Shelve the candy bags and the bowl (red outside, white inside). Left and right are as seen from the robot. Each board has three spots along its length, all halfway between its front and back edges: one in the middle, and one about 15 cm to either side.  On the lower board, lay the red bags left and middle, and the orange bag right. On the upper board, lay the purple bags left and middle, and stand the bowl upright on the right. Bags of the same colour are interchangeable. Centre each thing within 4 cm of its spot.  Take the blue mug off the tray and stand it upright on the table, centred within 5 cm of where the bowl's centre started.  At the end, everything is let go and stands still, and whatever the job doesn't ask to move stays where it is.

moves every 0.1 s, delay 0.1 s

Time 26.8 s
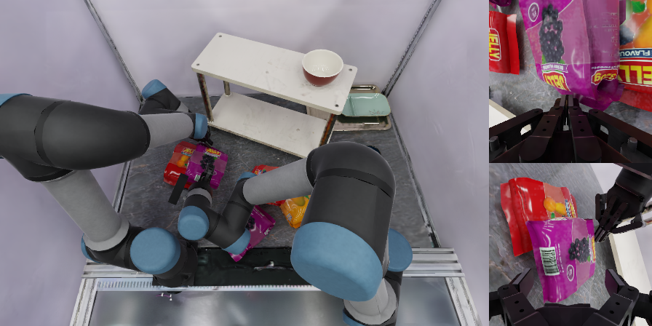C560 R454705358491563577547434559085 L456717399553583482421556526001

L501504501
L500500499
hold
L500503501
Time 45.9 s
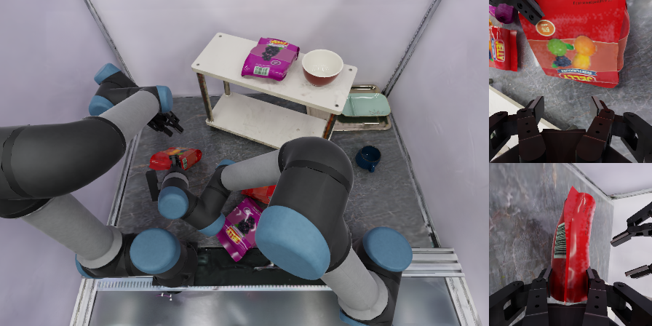C560 R430704369478563575492423563035 L426699400553584486419554521059

R513497503501500500490 L495501499500499503525
R525493507503501500490 L492501499501499504513
R545487513506502501490 L486501500502498505511
R555483516509503501490 L480502500502497505500
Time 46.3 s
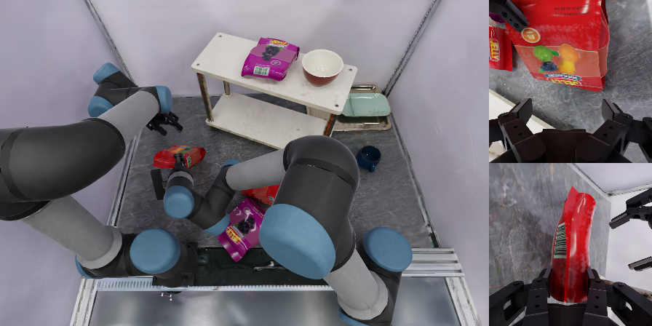C560 R436703370478561576493421561035 L424700400549586488416551521085

R563478522510503501490 L485502500501497503500
R561475525510504501490 L493501499
R554476530509503501490
R547479532509503501490
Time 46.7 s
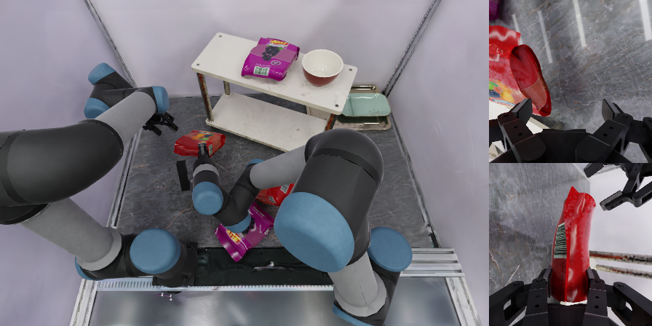C560 R456694379480551584497414551035 L420700400547588490414548520085

R533490532506501500490
R523498530504501500490
R518505534
R520507540
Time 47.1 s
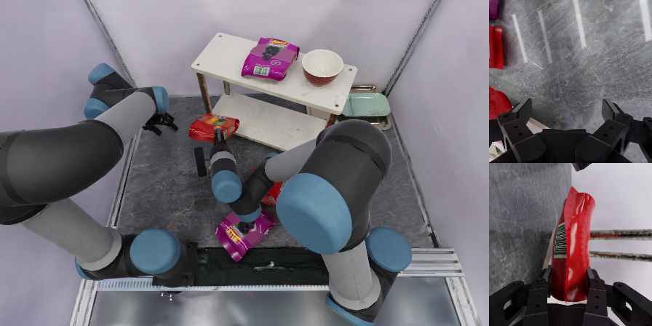C560 R468689390481544588499410544035 L420700400547588490414548519085

R522509546
R522510547
R523510548
R523509548
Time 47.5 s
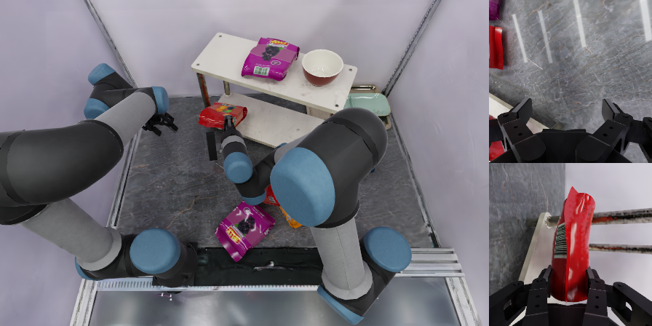C560 R475691406482543588499410544035 L420700400547588490414548519085

R521511544
R519513540
R515516532
R513518528
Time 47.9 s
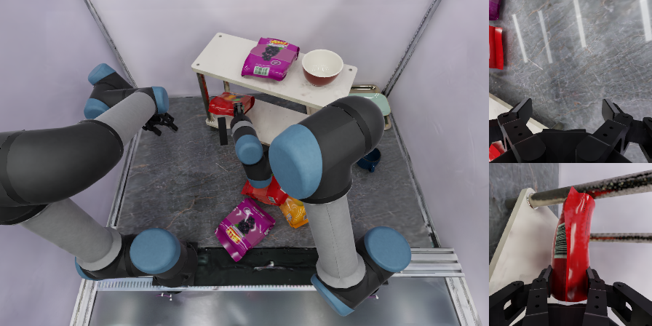C560 R482694422482543588499410544035 L420700400547588490414548519085

R508519518
R506518513
R502513505
R501508502
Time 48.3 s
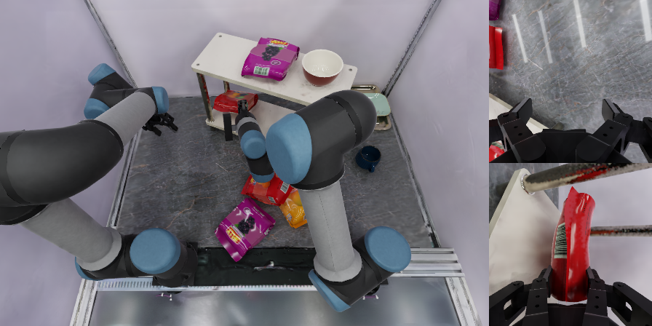C560 R485699429482543588499410544035 L420700400547588490414548519085

R500504500
R500504500
R500504500
R500503500
hold
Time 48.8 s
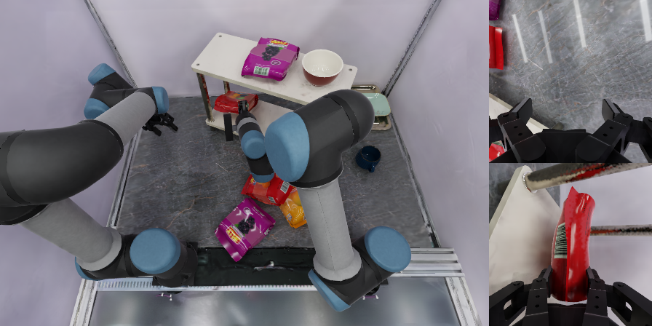C560 R485700429482544588499410544035 L420700400547588490414548519085

hold
R500502500500500499540
R501502500500500499540
R501503500500500500540
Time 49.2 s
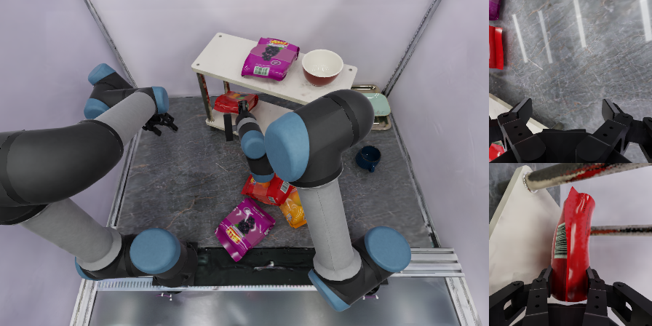C560 R485700429482544588499410544039 L420700400547588490414548519085

R500503499500500500540
R497508499497502500530
R494514500494503499517
R491517497492505499505
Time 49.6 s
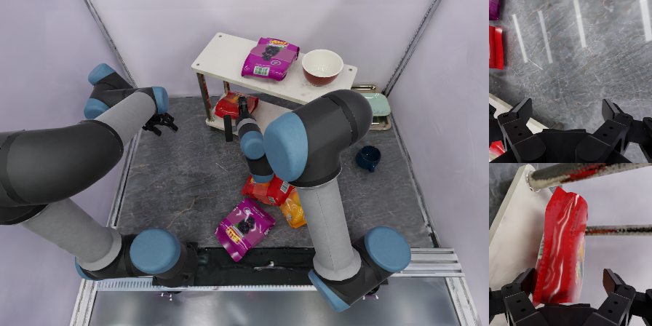C560 R485702429483545587499411546083 L420700400547588490414548519085

R489518494492505498500
R487511483495504499500
R486506476497502499500
R485500468
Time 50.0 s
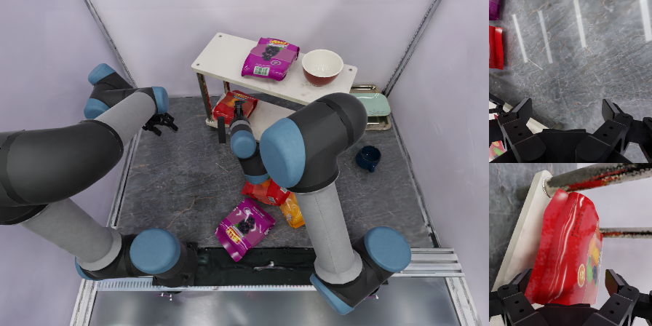C560 R481707426488553584500415553085 L420700400547588490414548519085

R484498467
R482492462
R481488458
R483486462
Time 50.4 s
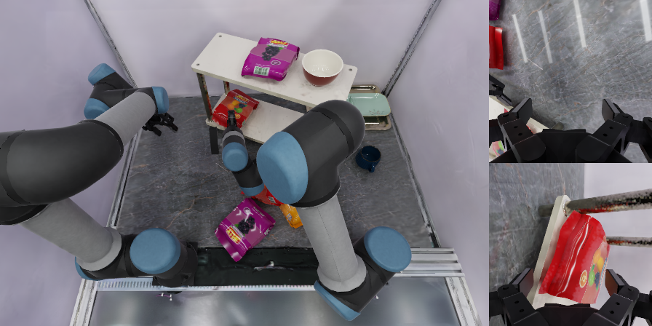C560 R475707413489553584500416554085 L420700400547588490414548519085

R486489469
R493493483
R497497492
R501499499
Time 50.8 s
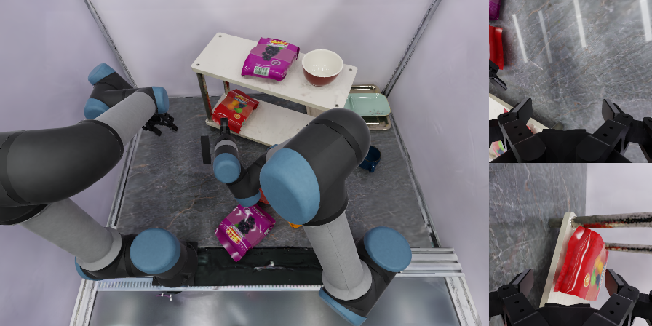C560 R471703404489553584500416554085 L420700400547588490414548519085

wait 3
R510498491497501500495 L505501497496493503500
R519497483493503500495 L510502495493485507500
R534494469487506500487 L519504491488474512500
R543493462483507501491 L524505489486468514500
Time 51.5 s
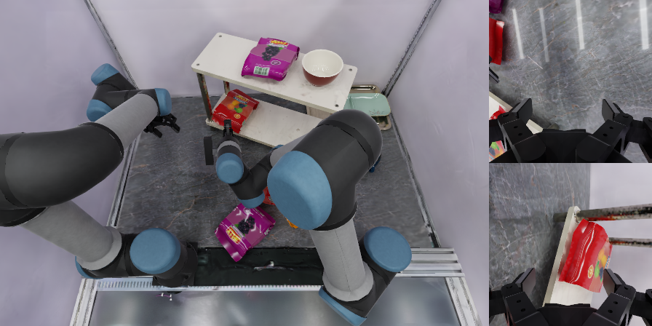C560 R475703400491558581501419558080 L422700399543590490410544506085

R552492454479509501481 L528506487483464515500
R555492453478509501489 L529505487482463515500
R556492451478510501480 L529505487482463514500
R556493451479510502490 L529506487481463514500
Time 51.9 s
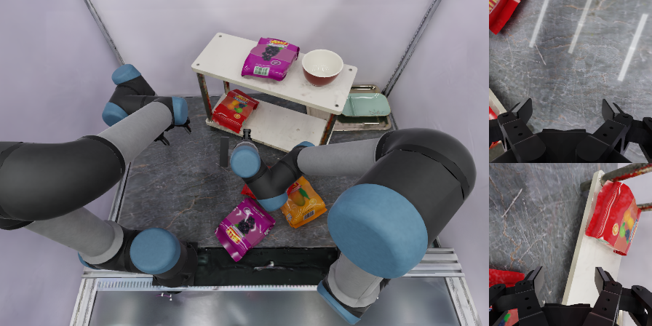C560 R494700384498577564509436577061 L431702394531594487413523458085

R555495450478511503480 L528507486481463513500
R555495450477511503489 L529506486479463513500
R555498449476512504489 L529506486479463511500
R554500449476512504500 L530506487478464510500
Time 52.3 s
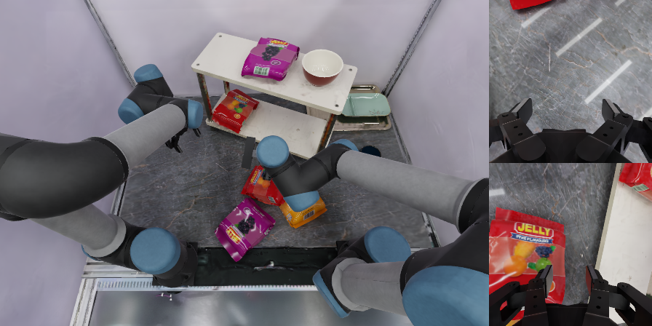C560 R514698366503592540521461589041 L441705389525594476441495419085

R550510454475513505500 L530506487477464508500
R546518459476512505500 L530506487476464507500
R531525473480510504500 L530506487476463505500
R518525483485507503500 L530507488476464504500
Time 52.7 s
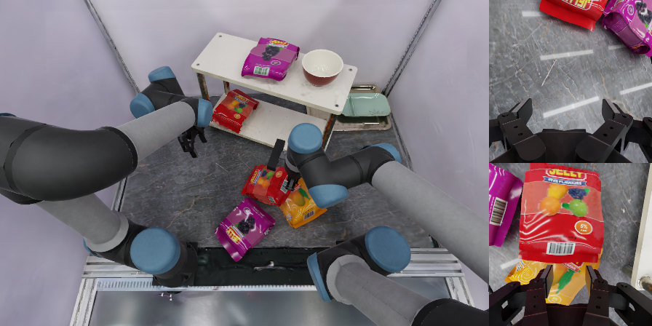C560 R532702350502600510537490592040 L451707384531587462484465408085

R505516495492504502500 L529507489476464501500
R502508498497502501500 L528508488475464500500
L527508489475464499500
L526509489475464498500
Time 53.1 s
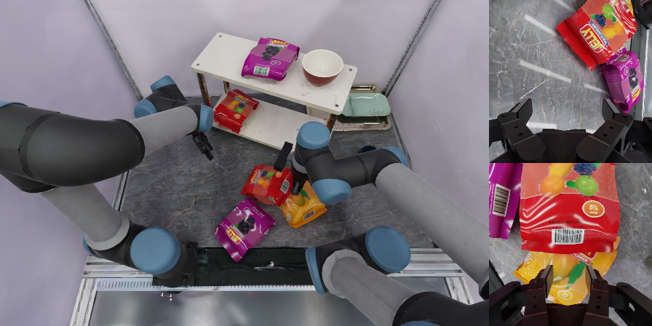C560 R535707347500600500542500591040 L462709380549575455524439425085

L523511491475465497500
L521512492475466496500
L515512495479473497500
L510510496484479497500
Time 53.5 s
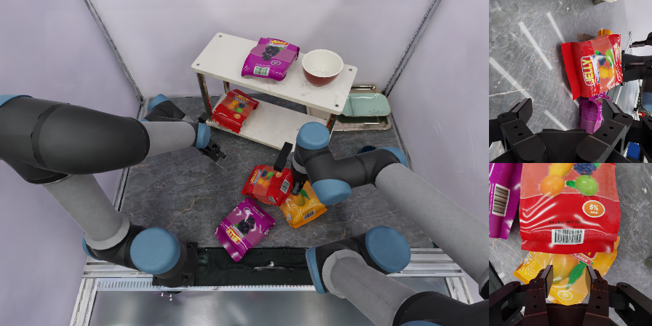C560 R535708347500600500542500591040 L470712377571558461546419463085

L504506499492490499500
L502503499497496499500
L500502500
hold
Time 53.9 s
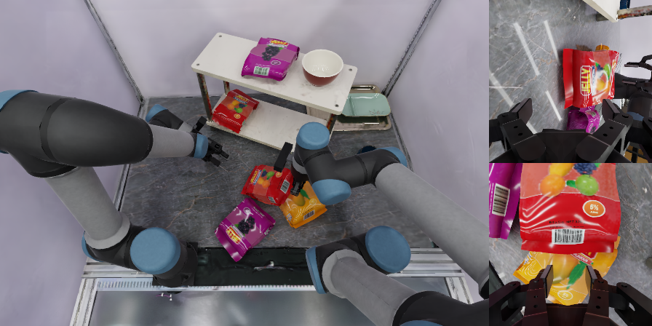C560 R535708347500600500542500591040 L472714376577553465548415478085

hold
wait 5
R499509500
R498519499
R495525501500501500500
